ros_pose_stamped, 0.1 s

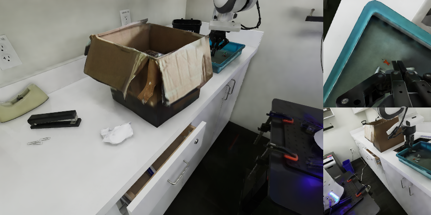R 549 -280 78, 4 2 -100, 95 30 4, 5. Camera 398 623 439, 35 -68 -64, -89 -45 -1
pose: {position: {x: 0.5494, y: -0.2799, z: 0.0781}, orientation: {x: 0.590, y: 0.807, z: 0.019, w: 0.010}}
gripper: {position: 0.0048}

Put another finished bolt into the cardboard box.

pose: {position: {x: 0.5443, y: -0.2805, z: 0.0870}, orientation: {x: 0.597, y: 0.802, z: 0.001, w: 0.000}}
gripper: {position: 0.0000}
